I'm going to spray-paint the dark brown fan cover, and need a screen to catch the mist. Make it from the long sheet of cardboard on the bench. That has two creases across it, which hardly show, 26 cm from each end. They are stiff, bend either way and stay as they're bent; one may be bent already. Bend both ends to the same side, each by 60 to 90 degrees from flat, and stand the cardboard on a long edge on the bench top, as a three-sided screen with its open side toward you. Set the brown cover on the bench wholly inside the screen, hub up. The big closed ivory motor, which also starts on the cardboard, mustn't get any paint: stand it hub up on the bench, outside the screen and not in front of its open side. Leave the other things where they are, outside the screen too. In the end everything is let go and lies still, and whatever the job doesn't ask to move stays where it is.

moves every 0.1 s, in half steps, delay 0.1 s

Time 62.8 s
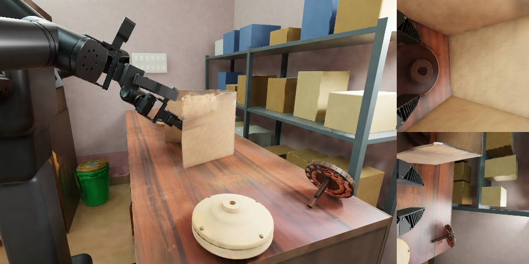C515 R488513400583543535540499408034e414491297 L493562484580558518523500403077e392481522

L444472485
L441472487
L445474486
L467482490e481500516
L475486493e484504515
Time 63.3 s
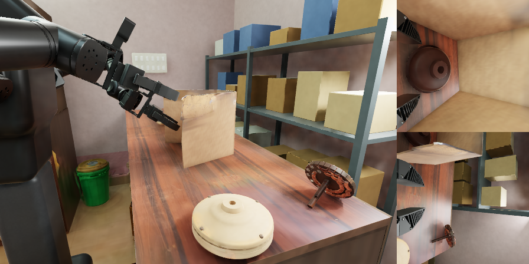C515 R488513400583543535540499408034e414491297 L480556482580558518522500402077e386478527

L471488491
L472488490
L479486492
L484488496
L488490498
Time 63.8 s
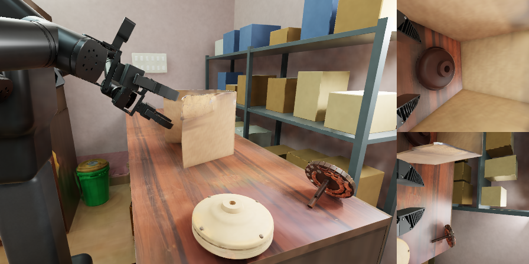C515 R488513400583543535540499408034e414491297 L474554480580558518522499402077e383478529

L490492498
L490492498
L490492498
L490492498
L494494498
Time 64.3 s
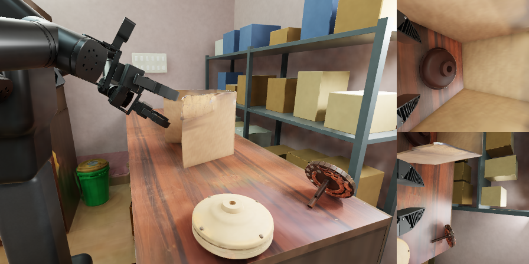C515 R488513400583543535540499408034e414491297 L471553479580558518522499402077e381477530

L498496499
L500496500
L502496501
L502496501
L502496501
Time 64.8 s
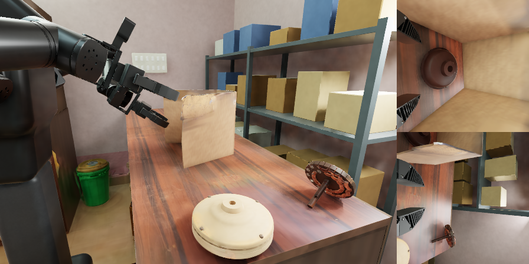C515 R488513400583543535540499408034e414491297 L470553479580558518522499402077e381477530

hold
hold
hold
hold
hold
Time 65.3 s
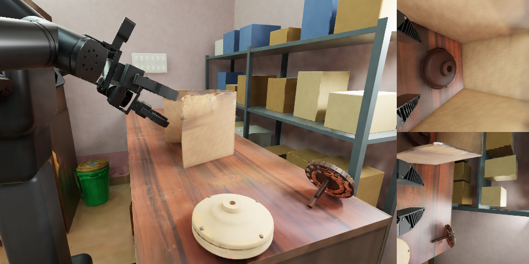C515 R488513400583543535540499408034e414491297 L471552479580557518522499402077e381477530

hold
hold
hold
hold
hold
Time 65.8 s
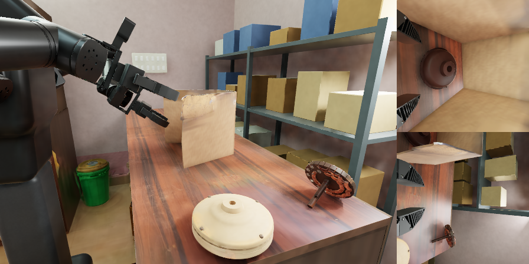C515 R488513400583543535540499408034e414491297 L471552479580557518522499402077e381477530

done
